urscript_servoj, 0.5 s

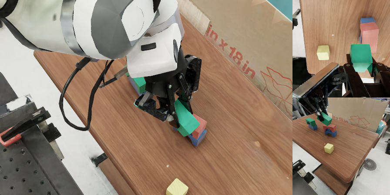R joints 30 20 -30 -132 -28 151 107, 540 -48 111, 8 -37 -92, 98 20 0, 29. Camera 303 -286 731, 29 42 -86, 82 -57 0
servoj([0.5246, 0.3546, -0.5161, -2.2968, -0.4921, 2.6313, 1.8590])
rq_move(172)

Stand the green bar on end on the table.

servoj([0.1370, 0.2861, -0.2343, -2.3574, 0.0984, 2.6449, 1.2242])
rq_move(255)
